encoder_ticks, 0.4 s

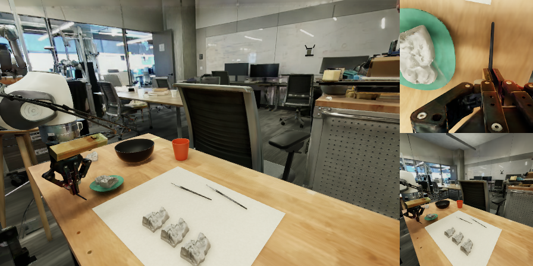R joints 23 11 3 -154 0 165 -75, 366 179 39, 0 0 -100, -98 -17 0, 4. Camera 240 -468 387, 70 64 -31, 67 -74 -2
2310,2172,2079,296,2053,3930,1198,4

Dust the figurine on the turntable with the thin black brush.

2315,2219,2073,307,2046,3966,1203,0
